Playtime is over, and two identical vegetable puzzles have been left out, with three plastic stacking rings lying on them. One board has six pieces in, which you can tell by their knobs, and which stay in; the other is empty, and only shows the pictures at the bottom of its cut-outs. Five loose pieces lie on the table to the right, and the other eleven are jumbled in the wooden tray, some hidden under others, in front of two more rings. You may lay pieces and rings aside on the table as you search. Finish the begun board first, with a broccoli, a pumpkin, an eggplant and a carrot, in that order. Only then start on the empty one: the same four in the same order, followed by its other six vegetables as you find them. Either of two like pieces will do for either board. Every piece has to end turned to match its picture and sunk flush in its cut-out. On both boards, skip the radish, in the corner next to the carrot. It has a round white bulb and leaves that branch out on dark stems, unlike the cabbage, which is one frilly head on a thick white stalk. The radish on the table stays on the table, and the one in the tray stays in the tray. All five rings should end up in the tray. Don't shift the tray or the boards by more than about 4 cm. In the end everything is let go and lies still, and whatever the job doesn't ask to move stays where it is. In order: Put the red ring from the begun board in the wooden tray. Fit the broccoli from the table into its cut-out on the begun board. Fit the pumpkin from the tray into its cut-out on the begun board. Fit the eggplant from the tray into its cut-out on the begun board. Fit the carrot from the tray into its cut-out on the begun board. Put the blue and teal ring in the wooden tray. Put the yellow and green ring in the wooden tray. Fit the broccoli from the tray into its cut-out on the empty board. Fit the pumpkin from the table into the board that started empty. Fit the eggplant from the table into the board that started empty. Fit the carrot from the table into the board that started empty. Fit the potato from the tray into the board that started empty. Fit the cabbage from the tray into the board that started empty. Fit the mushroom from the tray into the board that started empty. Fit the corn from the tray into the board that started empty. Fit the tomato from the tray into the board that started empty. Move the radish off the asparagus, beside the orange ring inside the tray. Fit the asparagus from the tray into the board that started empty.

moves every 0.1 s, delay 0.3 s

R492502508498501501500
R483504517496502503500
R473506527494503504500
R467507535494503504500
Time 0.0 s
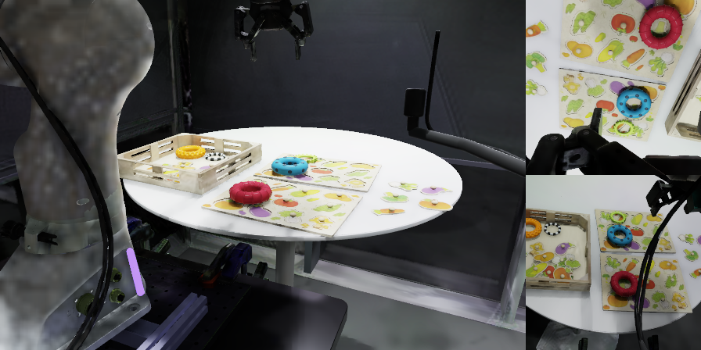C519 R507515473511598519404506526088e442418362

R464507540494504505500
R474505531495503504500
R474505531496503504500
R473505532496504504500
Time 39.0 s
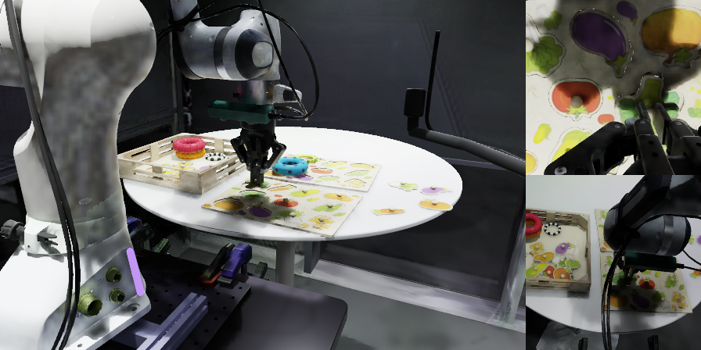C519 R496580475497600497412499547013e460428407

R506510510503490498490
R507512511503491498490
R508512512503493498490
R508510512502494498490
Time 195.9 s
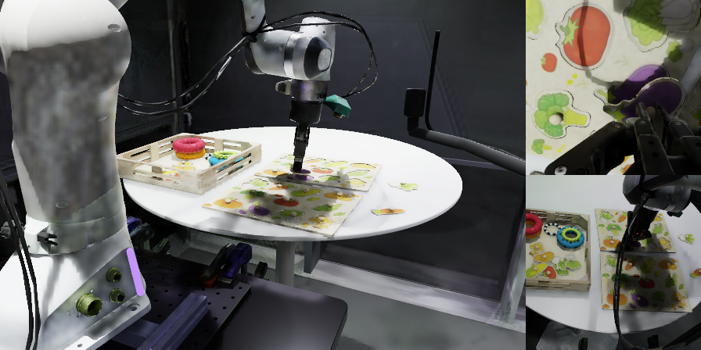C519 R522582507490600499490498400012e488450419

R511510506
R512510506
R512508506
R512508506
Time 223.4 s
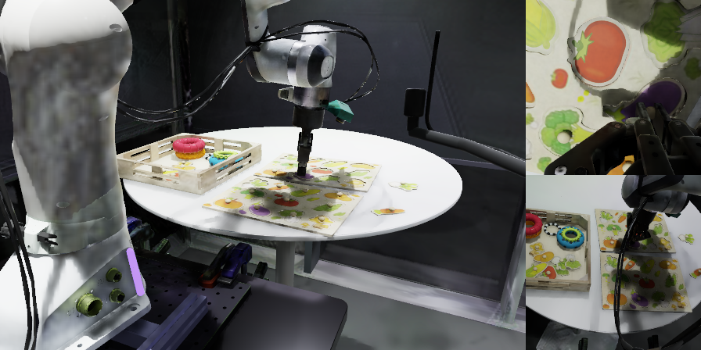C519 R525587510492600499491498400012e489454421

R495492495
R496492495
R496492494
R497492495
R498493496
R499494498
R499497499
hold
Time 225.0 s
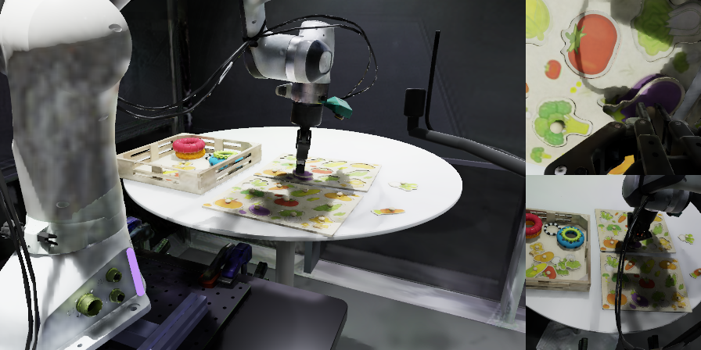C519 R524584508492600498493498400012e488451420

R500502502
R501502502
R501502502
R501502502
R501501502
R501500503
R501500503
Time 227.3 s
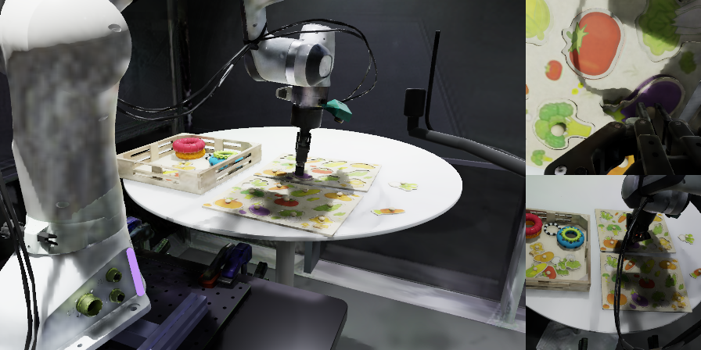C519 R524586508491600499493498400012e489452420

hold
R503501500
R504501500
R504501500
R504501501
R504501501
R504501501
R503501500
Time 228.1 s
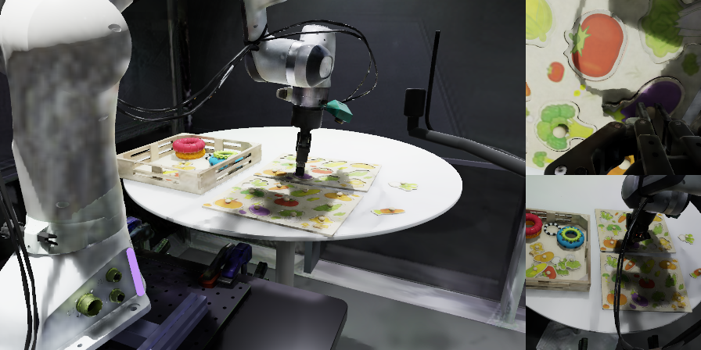C519 R524586509492600499493499400012e489453420

R503501500
R502500500
R502500500
R502500499
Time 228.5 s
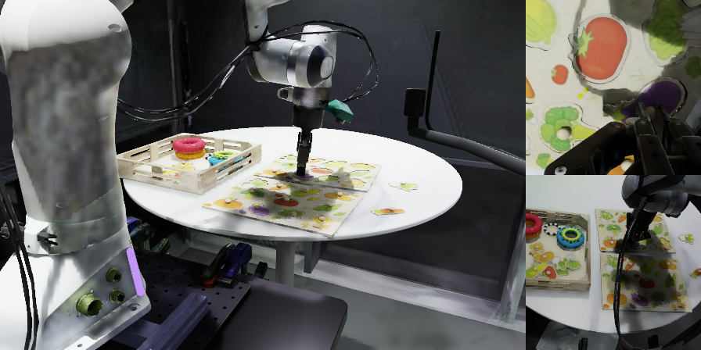C519 R525586510492600500493499400012e490453421

R501501498
R501501498
R500501497
R500502496
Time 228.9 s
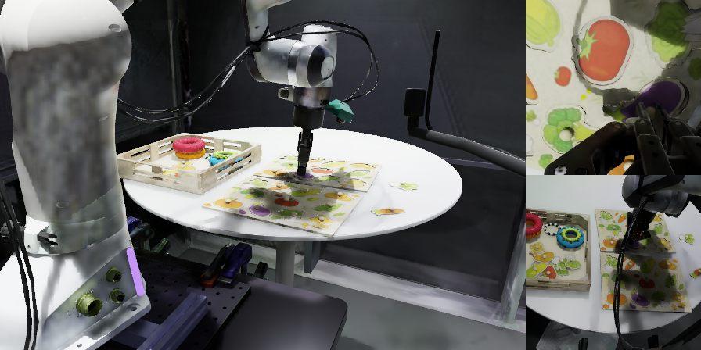C519 R525586510492600500493500400012e490454421

R499502495
R499502495
R499502495
R499502495
R499502495
R499502495
R499502496
R499502496
R499502496
R499502496
R499502496
R499499496499503500490
R499495496499506500490
R499494496499506500490
R499492496499506500490
R496492495499505500490
R493492494500504500490
R493492495500504500490
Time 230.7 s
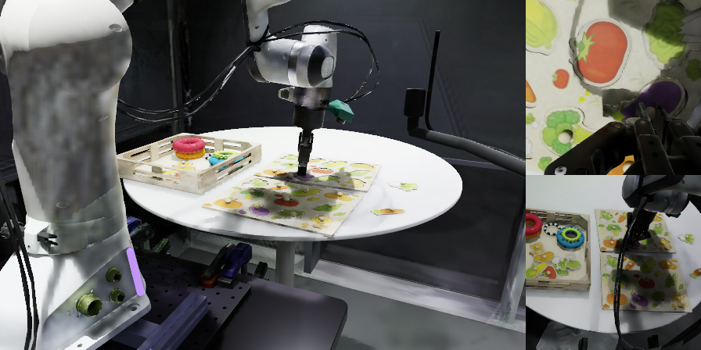C519 R526587510492600500491499400012e489454421

R493492495500504500490
R493492496500504500490
R494492496500503500490
R494492496500503500490
R495492497
R496493499
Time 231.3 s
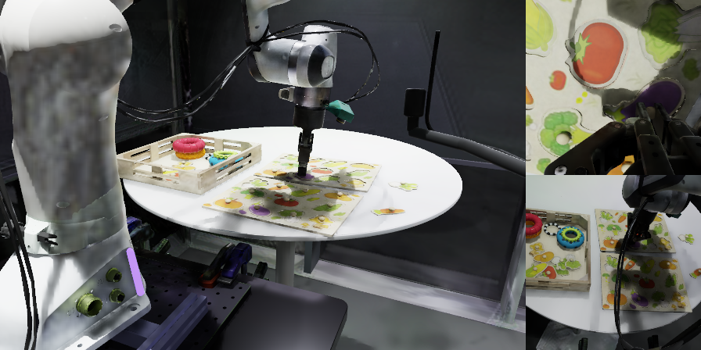C519 R525586509492600499490498401012e489453421

R498495500
R500497501
hold
R502502502
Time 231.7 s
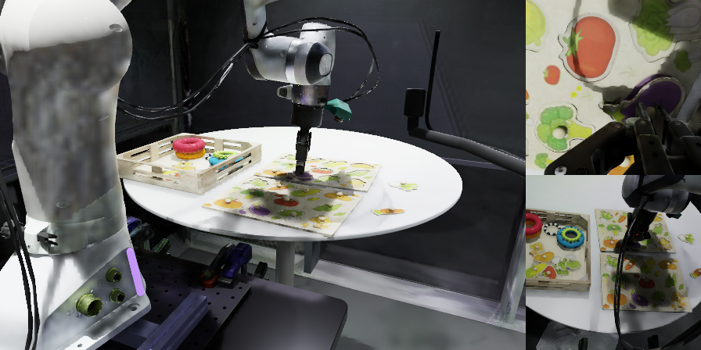C519 R524585508492600499488498401012e488452420

R502503502
R501503502
R501503503
R501503503
R501502503
R500503502
R500503502
R500502502
R500502501
hold
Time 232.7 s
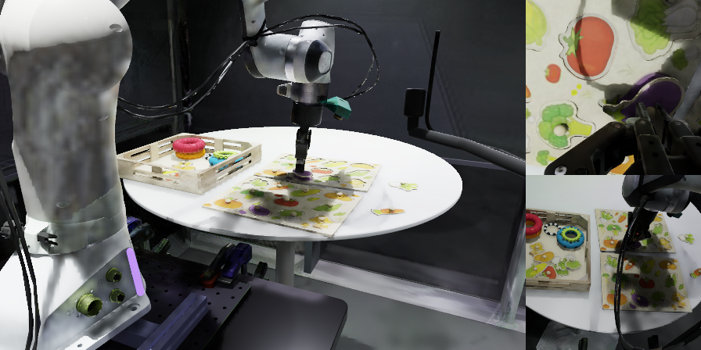C519 R524584508492600499487498401012e488451420

hold
R501499501
R501499501
R501499501
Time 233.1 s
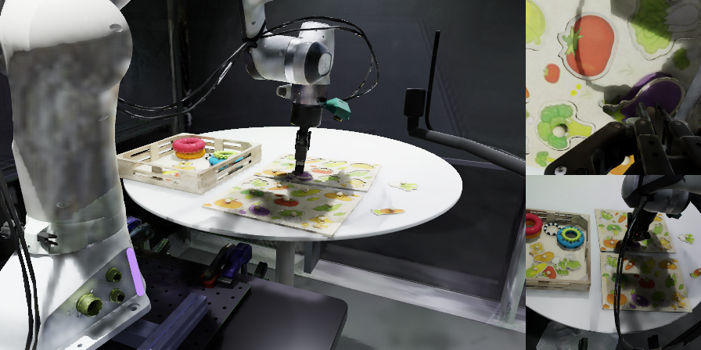C519 R524585508492600499487498401012e488451420

R502501501
R502503502
R502504502
R502505502
R502505501
R502505501
R502504501
R502502501
R502502501
R503501501
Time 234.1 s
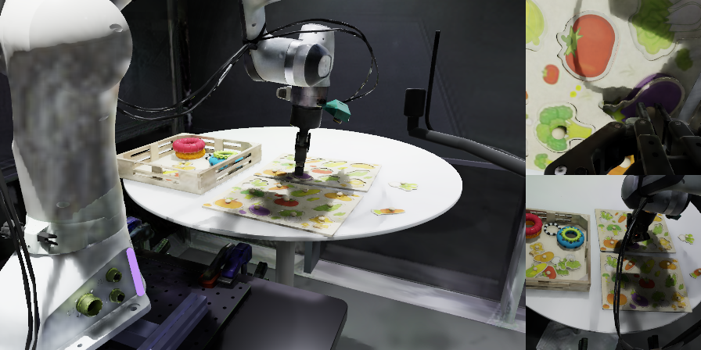C519 R524586508492600499487498401012e488452420

R502501501
R502501500
hold
hold
hold
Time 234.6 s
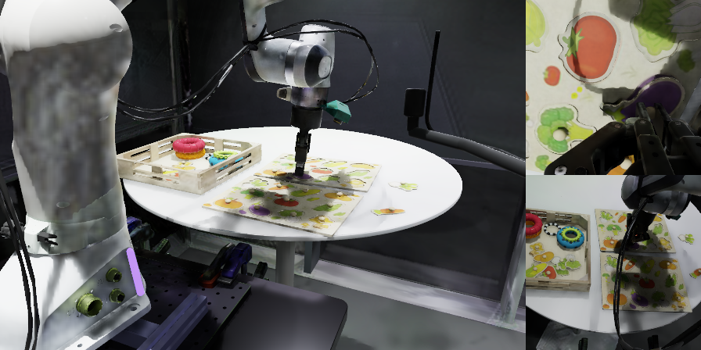C519 R524586509492600500487499401012e489452420

R502501500
R503501500
R503501501
R502501501
R502500501
R501500501
R501500501
hold
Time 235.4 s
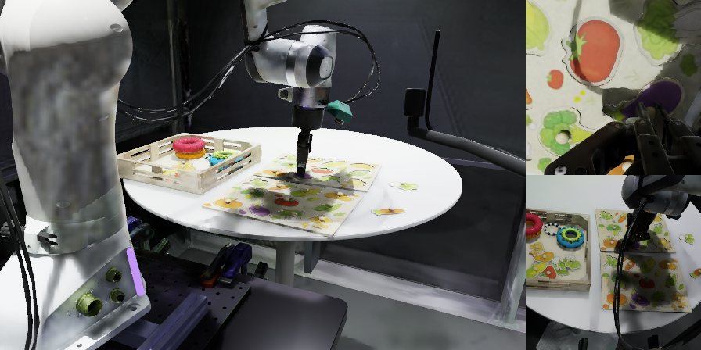C519 R525586509492600500487499401012e489453421

R501500500
hold
hold
hold
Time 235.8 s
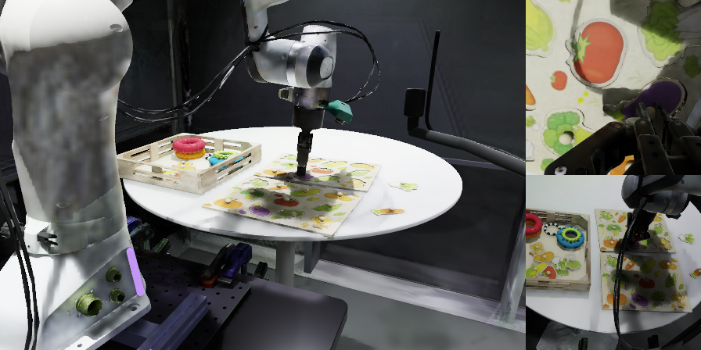C519 R525587510492600500487499401012e489453421

R500500498
R499501498
R499501497
R499502496
R499502497
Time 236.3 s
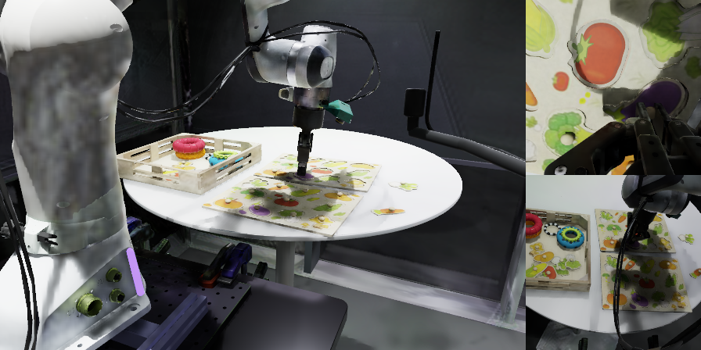C519 R525587510492600500487499401012e489453421

R499502497
R499502497
R499502497
R499502497
R499502497
R499502497
R499502497
R499498497499498500490
R499495497499497500490
R499494497
R499492498
R497492497
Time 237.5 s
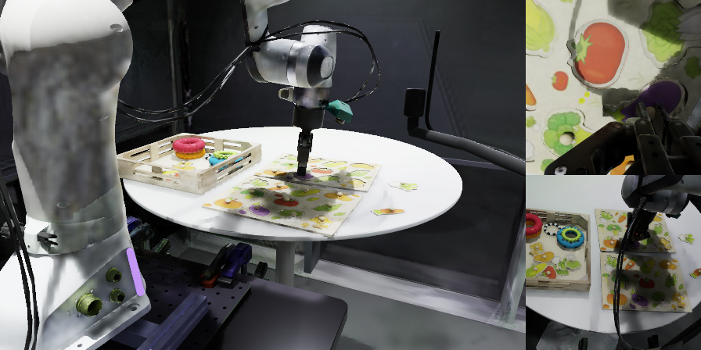C519 R525587510492600499489499401012e489454421

R495492496
R495492496
R495492496
R495492496
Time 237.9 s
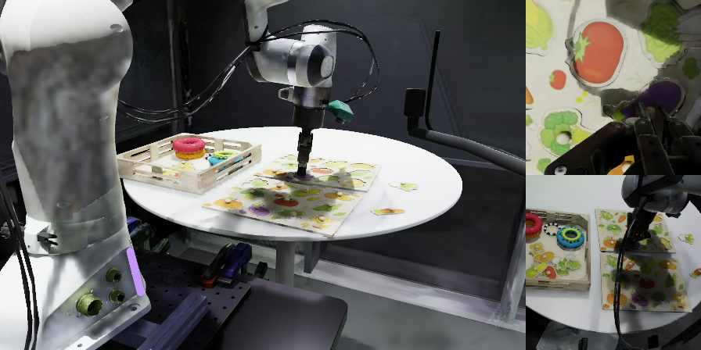C519 R525586509492600499490498401012e489453421

R495492496
R495492496
R496493498
R497493499
R499495501
R500498501
hold
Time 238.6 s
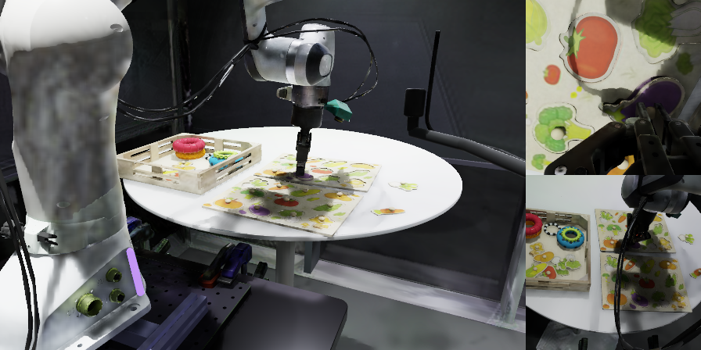C519 R524585508492600498491497400012e488452421

R501502501
R501502502
R501502502
R501502503
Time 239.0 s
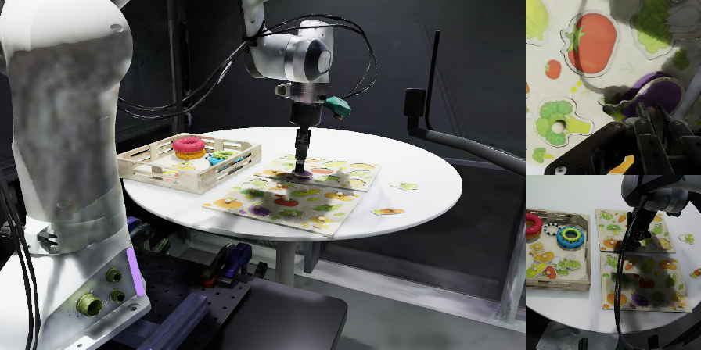C519 R524584508493600498491497400012e488451420

R501502503
R500502503
R500502503
R500502503
R500503502
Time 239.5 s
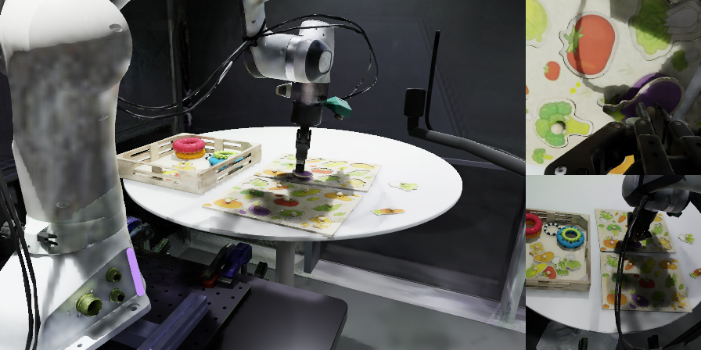C519 R524584508492600498491498400012e488451420

R501503502
R501502501
hold
hold
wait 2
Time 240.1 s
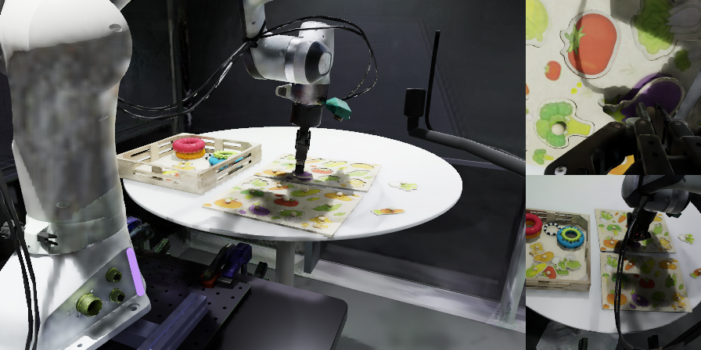C519 R524585508492600499491498400012e488451420

hold
R501501502
R500503502
R500505502
R500506501
R500505502
R501505501
R501503501
R501502501
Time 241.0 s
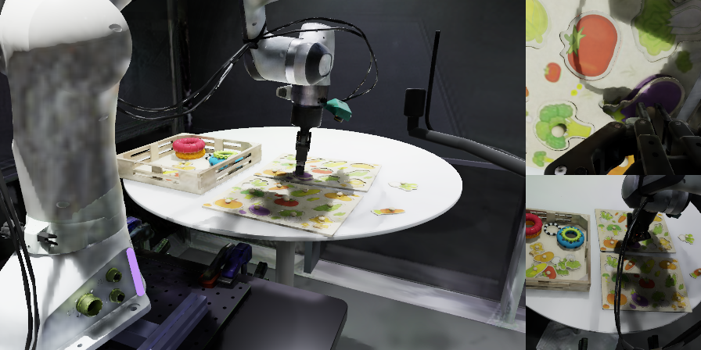C519 R524586508492600499490498400012e489452420

R501501501
hold
hold
hold
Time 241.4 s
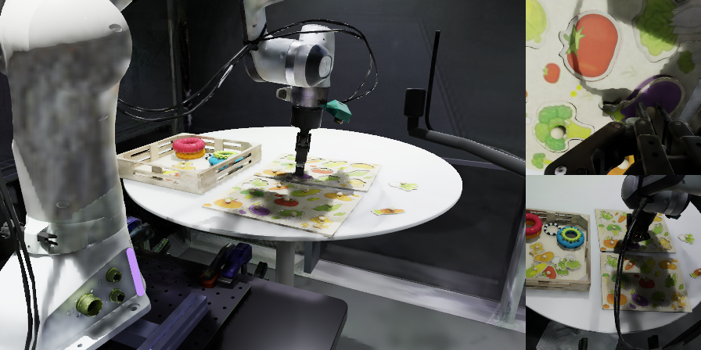C519 R524586508492600499490498400012e489452420

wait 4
R501501500
R502501501
R502501502
R502501502
R502501502
R502500502
R502500501
R502499501
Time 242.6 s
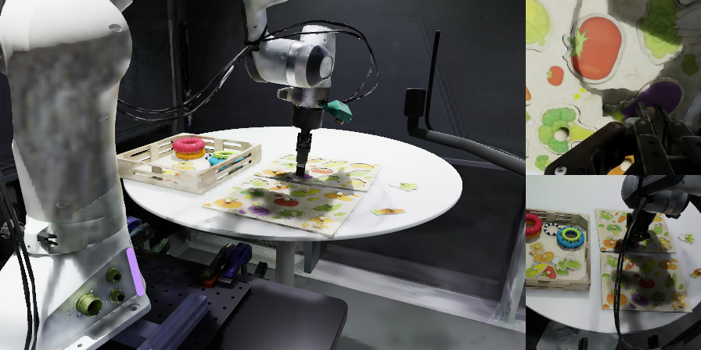C519 R524587509492600499490499400012e489453421

R502499501
R502499501
hold
hold
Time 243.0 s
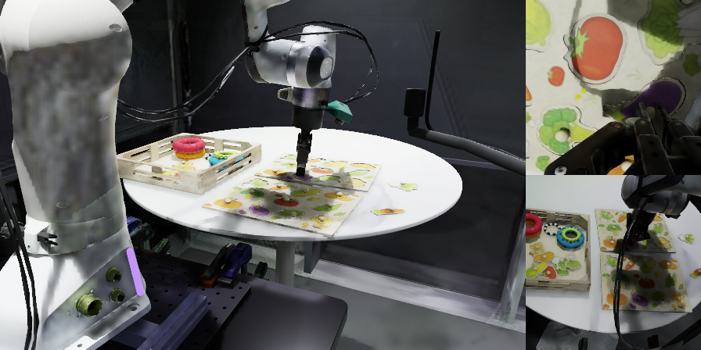C519 R525587510492600500490499401012e489454421

hold
R500500497
R500501497
R499502496
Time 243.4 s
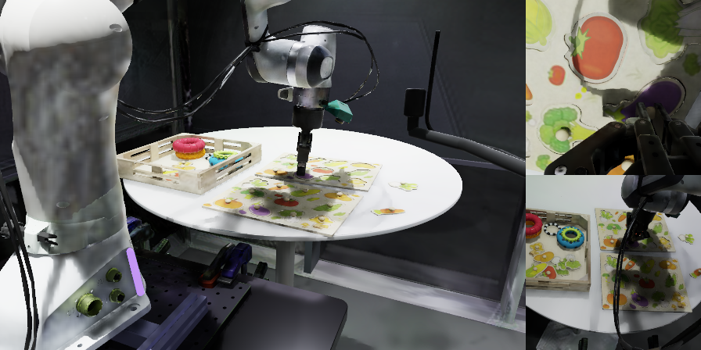C519 R525587510492600500490499400012e489454421

R499501497
R499501497
R499500497
R499500498
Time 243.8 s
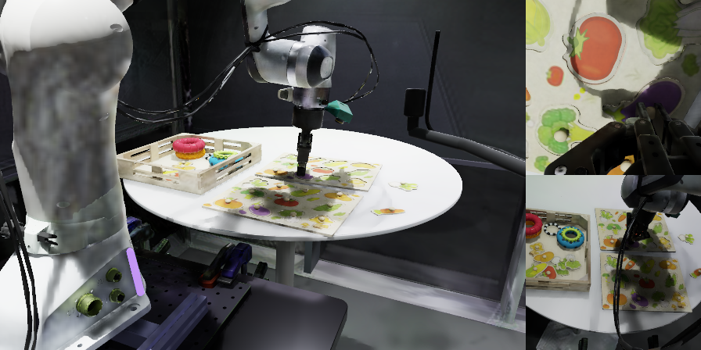C519 R525587510492600499490498400012e489454421

R499500498
R499500498
R499500498
R499500498
R499500498
R499500498
R499500498
R499500498
R499500498
R499500498
R499500498
R499500498
R499500498
R499500498
R499500498
R499500498
hold
R500500499
R500501500
R501501501
R502501502
R502501503
R502501503
R502501503
R503501504
R503501504
R503501505
R503501505
R503501505
R503501504
R503501504
R503501504
R502501503
R502501503
R501501502
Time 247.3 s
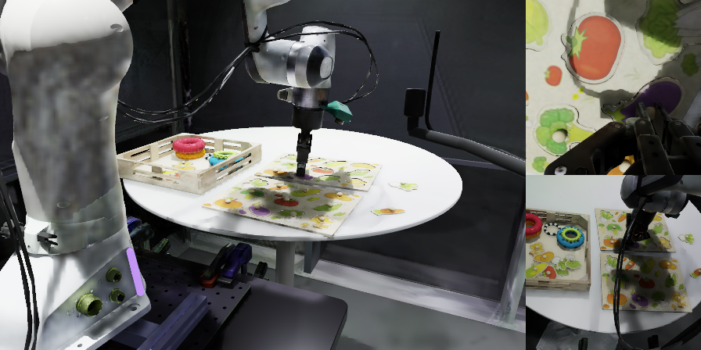C519 R525587510492600498491498400012e489454422

R501501502
hold
hold
hold
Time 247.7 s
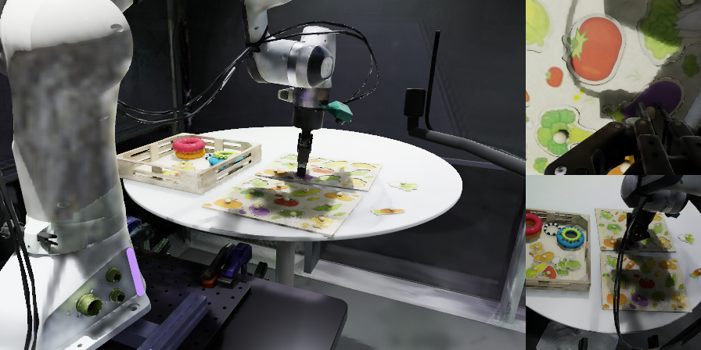C519 R525587510492600498491497400012e489454422

R500500501501500500515
R500500500501500500515
R500500500501500500514
R500499500501500500505
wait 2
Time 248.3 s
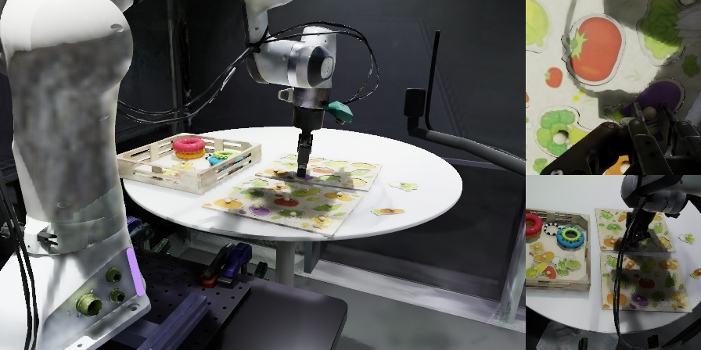C519 R525587510492600498490497400024e489454422

hold
hold
hold
hold
R499499499
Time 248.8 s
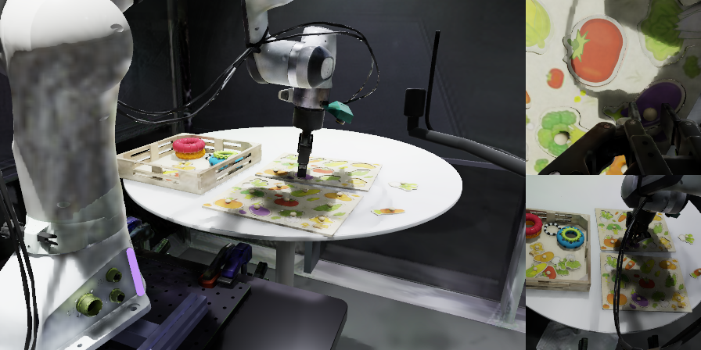C519 R526587510492600499490498400026e489454422

R498499499
R498489499
R498479499
R507473487500503500500
R515470475500505499500
R515473470499506500500
R517480461499507500500
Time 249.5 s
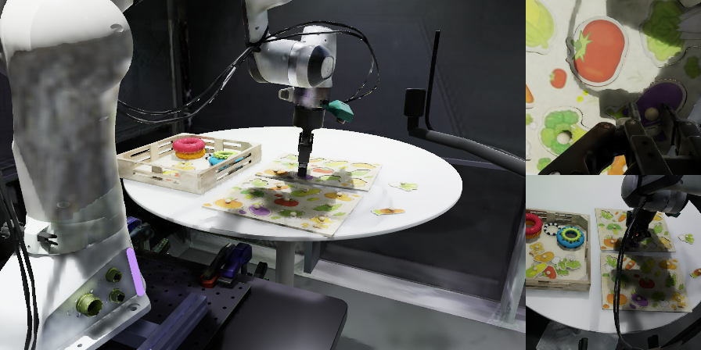C519 R526586511493600499490499400026e489454421

R517486458498507500500
R519490455499508500500
R512492467499506500500
R514492467500506500500
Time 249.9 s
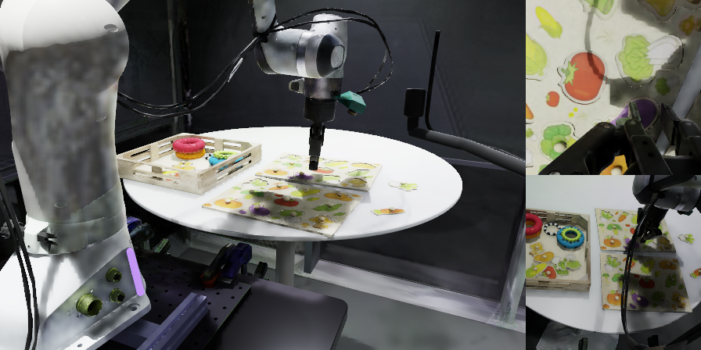C519 R534580503495600500485499401026e490449416

R515491466500506500500
R519491462500506500500
R514491470501505500500
R515491468501505500500
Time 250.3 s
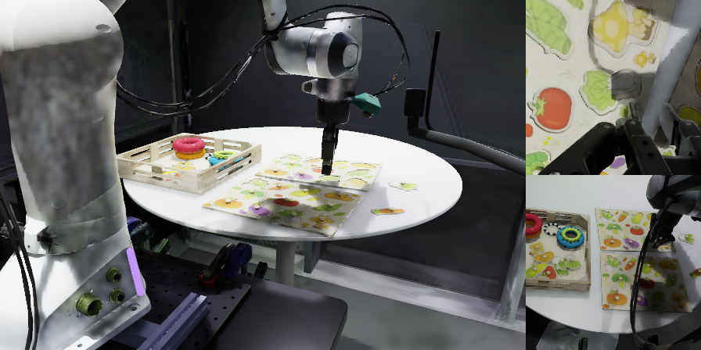C519 R540580494495600499479498402026e491447412

R516491467501505500500
R519491462501506500500
R513491471501504500500
R514491469501505500500
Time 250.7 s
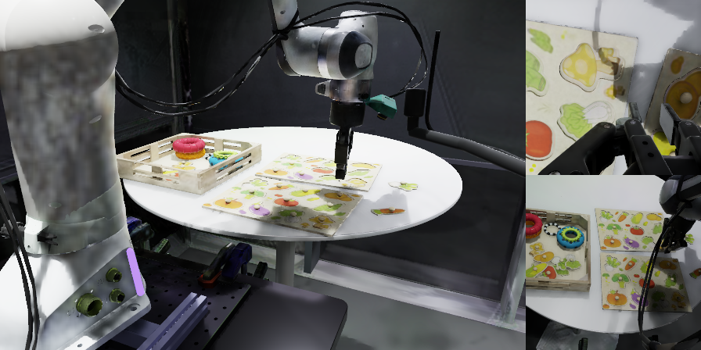C519 R547580485497600499474498404026e492445408

R515491468501505500500
R519490465501506500500
R514491472501504500500
R513491473501504500500
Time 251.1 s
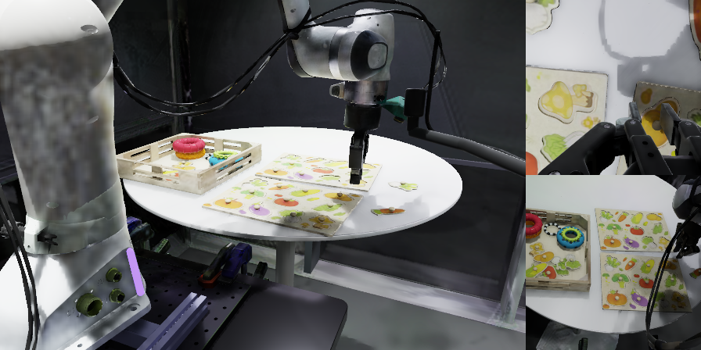C519 R554579476498600499469498405026e493443404

R510492477501504500500
R509492479502504500500
R508492480502504500500
R507492483502503501500
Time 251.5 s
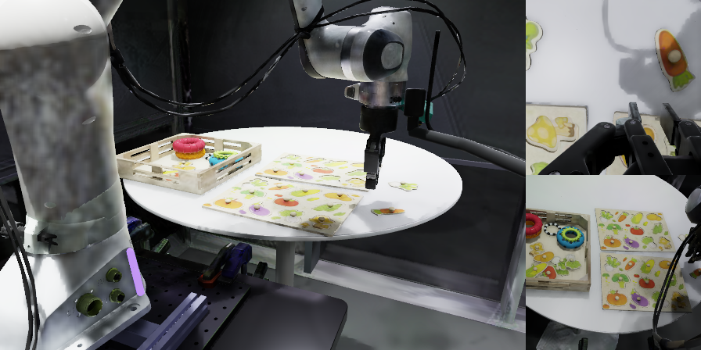C519 R561579467499600499464498407026e493442401

R504492486
R502494490501502501500
R500497493
R499499494501502500500
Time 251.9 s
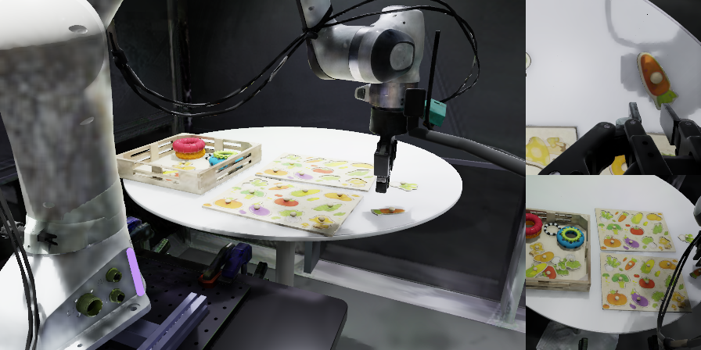C519 R565578461500600499460499408026e494442399

R499501494
R500503494501503500500
R499502495501503501500
R499500498
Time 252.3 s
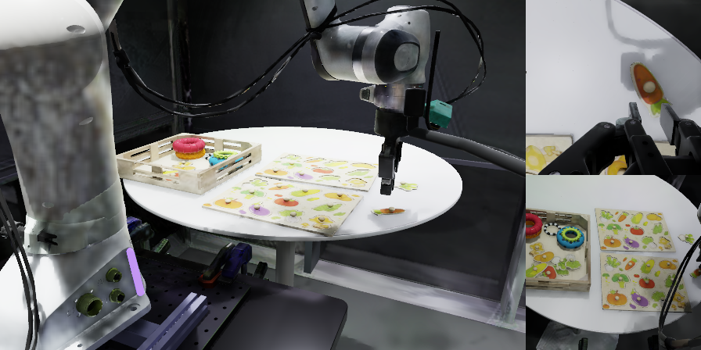C519 R566579459500600499459499409026e494442398

hold
R498499502
R498499502
R498499502
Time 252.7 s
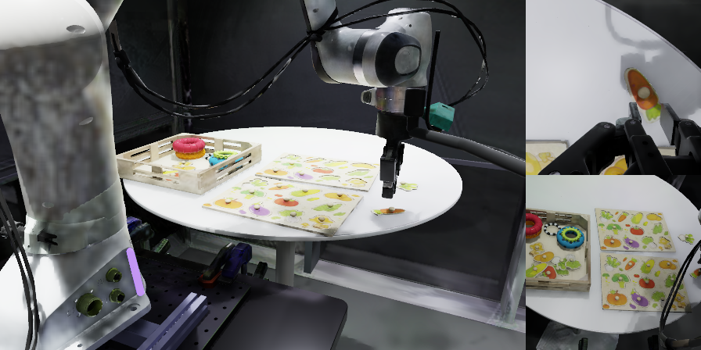C519 R567580457500600499458499409026e495442398

R498499501
hold
hold
hold
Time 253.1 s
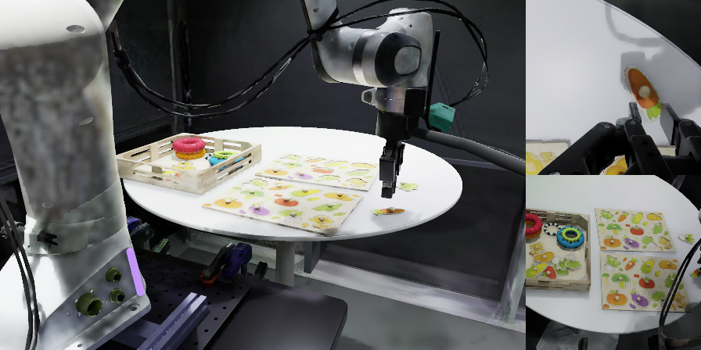C519 R567580458500600500457500410026e495442398

hold
R502506499
R504511498
R505515498
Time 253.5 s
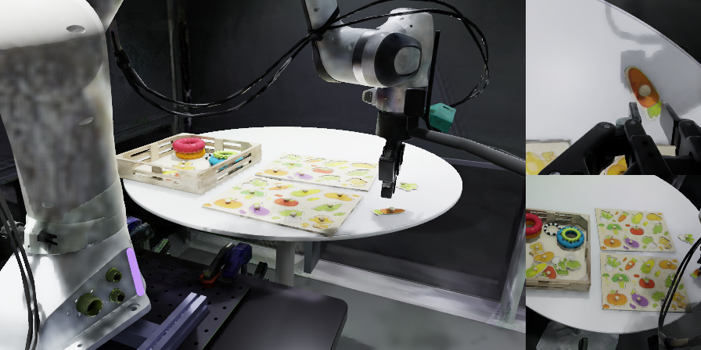C519 R566580458499600500456500410026e495442398

R504514500
R505515501
R505513502
R506513502
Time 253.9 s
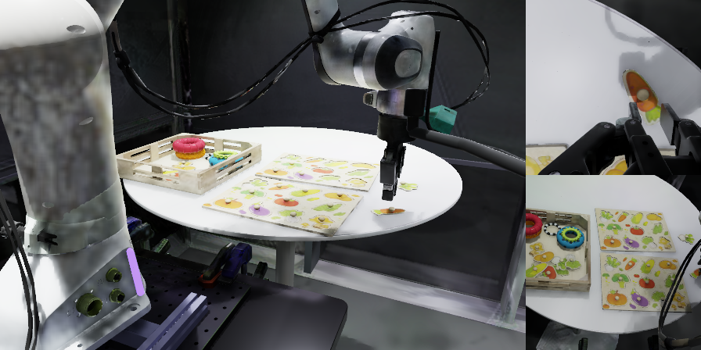C519 R567581457499600500456500410026e495442398

R507513502
R508513502
R509512503
R509510504
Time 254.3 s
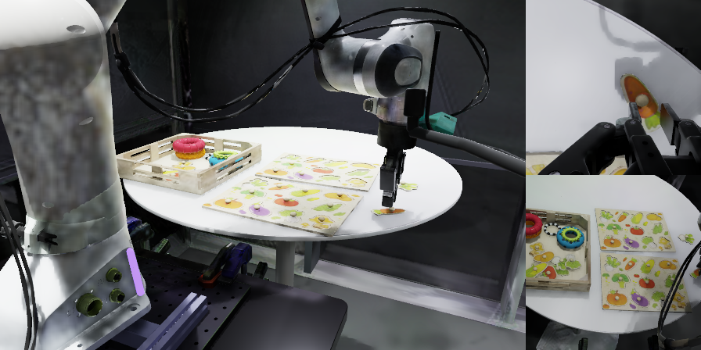C519 R567584456499600500456500410026e496444399

R508507504
R508505505
R507504505
R507504504
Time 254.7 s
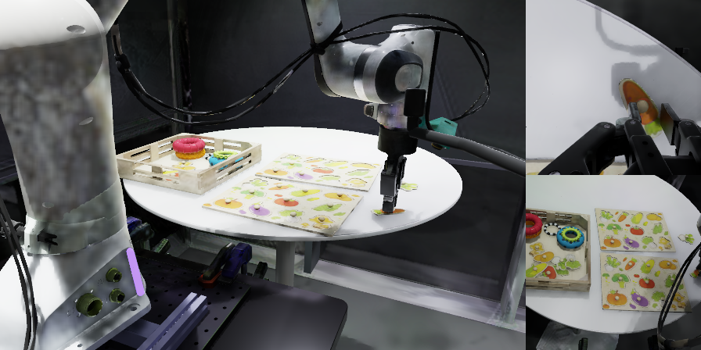C519 R567586455499600500456500410026e497445399

R507504504
R506504504
R504503503
R502502501
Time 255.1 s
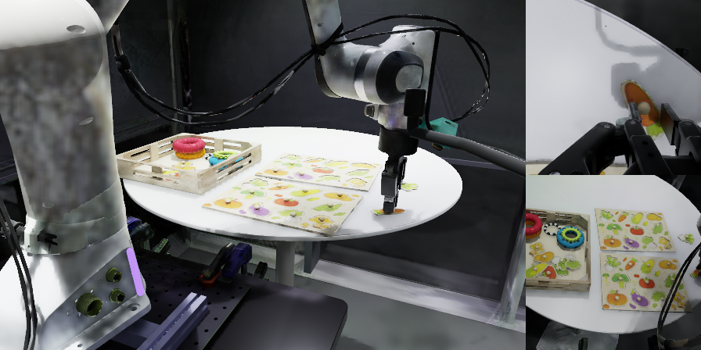C519 R568587456499600500456500410026e498445400

hold
hold
R499498498
R499498498
